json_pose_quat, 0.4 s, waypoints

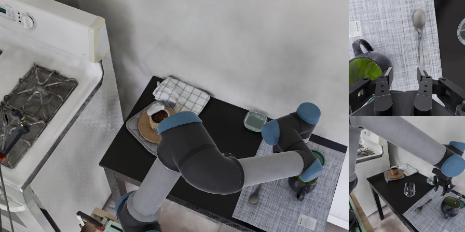R 536 -262 139, -14 2 -99, 10 99 0, 42. Camera -324 -236 1615, 49 25 -84, 45 -89 0
{"arm": {"position": [0.536, -0.262, 0.139], "rotation": [0.071, -0.051, -0.996, -0.005], "gripper": 0.042}}

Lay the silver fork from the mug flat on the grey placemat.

{"arm": {"position": [0.564, -0.344, 0.205], "rotation": [-0.236, -0.052, -0.968, 0.069]}}
